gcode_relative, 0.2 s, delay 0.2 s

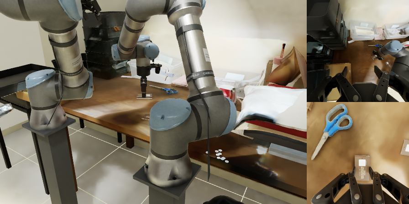R 495 135 19, 0 0 -100, -82 -57 0, 49. L 378 360 419, 47 -1 -88, -3 -100 0, 88. Camera -543 -601 520, 77 50 -40, 54 -84 0

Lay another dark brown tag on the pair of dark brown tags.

T1 G91 G1 X0.0 Y0.0 Z0.0 A0.0 B0.0 C-0.3 S59.6
